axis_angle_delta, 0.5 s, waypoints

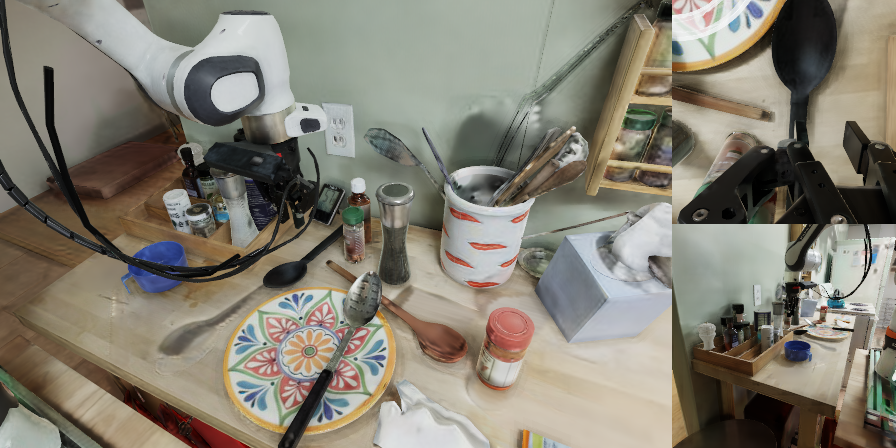R 497 -145 115, 2 -2 -100, 9 100 -2, 33. Camera 35 -540 528, 68 44 -58, 49 -87 -8

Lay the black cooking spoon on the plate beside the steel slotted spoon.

position: 1.5 -1.7 -1.2; rotation: -0.86 -0.51 0.02 2.0; gripper: 3.3
